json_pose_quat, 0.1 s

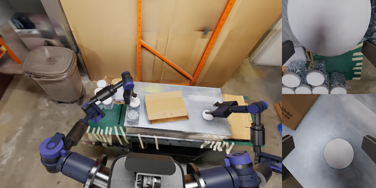R 489 -468 312, 39 39 -83, 70 -72 -1, 90. L 521 150 287, 0 -5 -100, -100 8 0, 90. Camera -89 31 1360, 53 3 -85, 9 -100 2
{"right": {"position": [0.489, -0.468, 0.312], "rotation": [0.114, -0.888, -0.359, -0.264], "gripper": 0.090}, "left": {"position": [0.521, 0.150, 0.287], "rotation": [0.016, 0.678, -0.735, 0.016], "gripper": 0.090}}

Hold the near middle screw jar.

{"right": {"position": [0.490, -0.461, 0.319], "rotation": [0.109, -0.891, -0.352, -0.265]}, "left": {"position": [0.521, 0.154, 0.293], "rotation": [0.031, 0.677, -0.735, 0.029]}}
